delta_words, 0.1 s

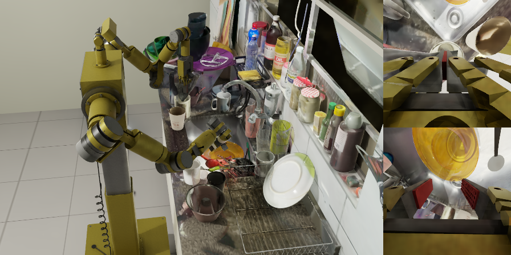R 142 1299 1742, -3 69 72, -81 41 -42, 54. L -35 1146 2054, 0 100 -3, -59 -3 -81, 0. Camera 1462, 0 56 83, 100 0 0

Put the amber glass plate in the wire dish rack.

R left 11 down 31 near 7 tipnear 11 ccw 12 tipright 13 open 2 L right 0 tipaway 0
